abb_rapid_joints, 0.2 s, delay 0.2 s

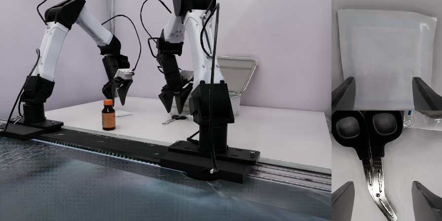R joints 42 117 85 -44 20 52, 335 -49 49, 40 -10 -91, -21 -98 1, 46. L joints -6 114 79 -62 29 103, 340 223 49, -14 -47 -87, -96 29 0, 45. Camera -570 -490 237, 87 46 -19, 47 -88 0
T_ROB_R: MoveAbsJ [41.6,117.4,85.4,-44.2,19.9,51.9], vmax, fine, tool0;
T_ROB_R: g_MoveTo 45.7;
T_ROB_L: MoveAbsJ [-5.7,113.8,79.0,-62.1,28.7,103.1], vmax, fine, tool0;
T_ROB_L: g_MoveTo 45.5;

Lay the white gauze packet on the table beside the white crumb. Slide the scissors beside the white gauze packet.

T_ROB_R: MoveAbsJ [41.7,117.4,85.4,-44.1,19.9,51.9], vmax, fine, tool0;
T_ROB_R: g_MoveTo 45.5;
T_ROB_L: MoveAbsJ [-5.8,114.1,79.3,-63.1,28.7,103.1], vmax, fine, tool0;
T_ROB_L: g_MoveTo 46.5;
